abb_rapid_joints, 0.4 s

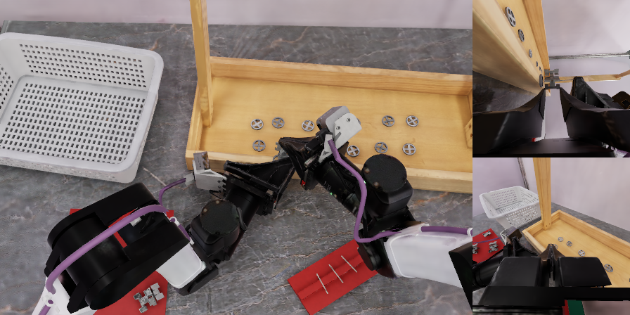R joints 23 99 33 64 -18 -2, 388 -73 134, 74 67 -3, 67 -74 0, 0. L joints -50 132 49 82 -23 -90, 371 -76 76, 90 -44 -3, 2 -1 100, 31. Camera -23 -3 841, 47 2 -88, 3 -100 0
T_ROB_R: MoveAbsJ [23.2,99.4,32.9,63.7,-18.0,-1.5], vmax, fine, tool0;
T_ROB_R: g_MoveTo 0.4;
T_ROB_L: MoveAbsJ [-49.7,131.7,49.1,81.5,-23.2,-89.8], vmax, fine, tool0;
T_ROB_L: g_MoveTo 30.7;

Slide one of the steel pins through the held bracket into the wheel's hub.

T_ROB_R: MoveAbsJ [23.1,99.3,32.7,64.3,-17.8,-1.4], vmax, fine, tool0;
T_ROB_R: g_MoveTo 0.0;
T_ROB_L: MoveAbsJ [-49.9,131.7,49.2,81.7,-23.8,-89.9], vmax, fine, tool0;
T_ROB_L: g_MoveTo 0.0;
